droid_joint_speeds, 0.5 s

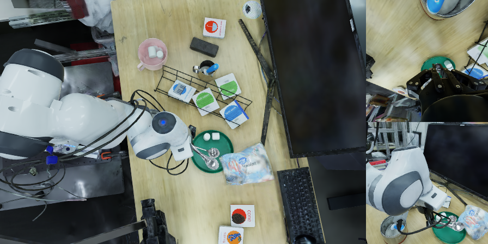R joints -24 14 3 -147 -39 175 54, 479 -144 96, 23 -15 -96, 61 79 2, 17. Camera 431 -224 1226, 3 15 -99, 99 -15 1

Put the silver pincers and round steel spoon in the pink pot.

[0.04, 0.01, -0.04, 0.00, -0.01, 0.01, 0.02, 1.00]
